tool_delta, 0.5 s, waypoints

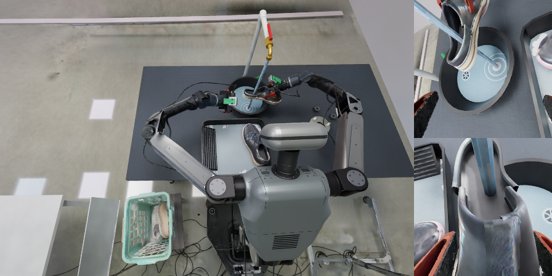R 358 950 660, -76 65 1, 15 16 98, 60. L 141 893 560, 72 61 33, -5 52 -85, 91. Camera 1166, 0 93 36, 100 0 0

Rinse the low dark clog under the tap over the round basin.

R505509488494494483461 L500500500500500500501
